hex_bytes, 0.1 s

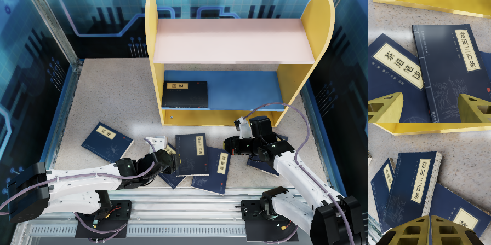R 150 841 387, -61 70 37, 79 56 25, 0. L -65 858 347, 40 68 61, 91 -36 -20, 51. Camera 945, -1 86 50, 100 1 0

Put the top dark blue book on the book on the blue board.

7777D6847812741880FFF78387F7EF7E77C380580B
